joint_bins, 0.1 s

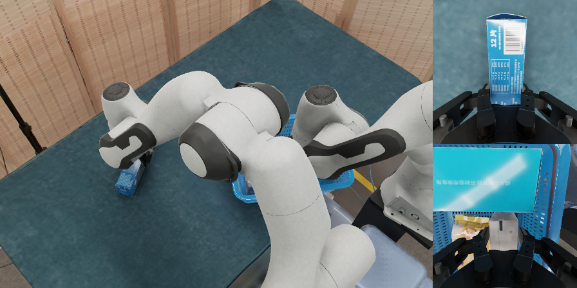R joints -19 -26 71 -166 50 147 84, 254 -46 92, 0 0 -100, -82 57 0, 52. L joints -6 36 8 -109 -8 144 19, 629 267 32, 0 0 -100, -85 -53 0, 42. Camera -54 565 1174, 41 -38 -83, -68 -73 0

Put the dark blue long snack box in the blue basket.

132 123 123 128 128 122 128 157 127 125 128 126 128 128 127 127
